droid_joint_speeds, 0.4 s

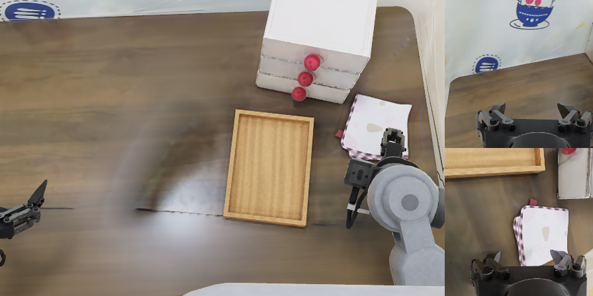R joints 101 -69 -152 121 -82 -28 -80, 378 -303 52, 41 -18 -89, 88 -19 44, 87. L joints 116 -70 -71 -135 -23 32 31, 298 334 214, 79 -21 -57, -25 -97 1, 89. Camera 113 3 1073, 27 0 -96, 1 -100 0

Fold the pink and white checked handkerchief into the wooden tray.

[0.06, -0.22, 0.05, -0.16, -0.11, 0.16, 0.08, 0.46, 0.00, 0.00, 0.00, 0.00, 0.00, 0.00, 0.00, 0.00]
